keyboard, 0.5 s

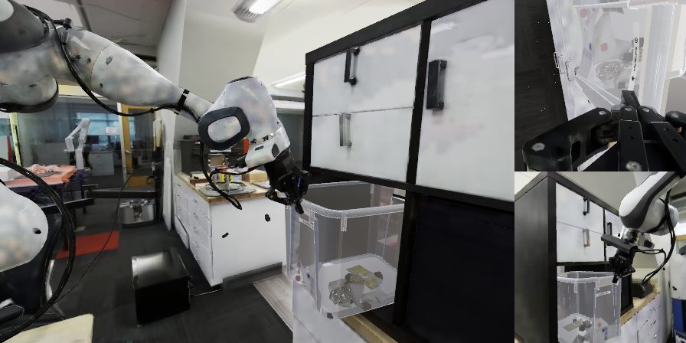R 108 190 613, 42 89 16, 85 -45 29, 0. Camera 504, 0 15 99, 100 -1 0

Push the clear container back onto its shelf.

> d16 f1 w2 q1 x1
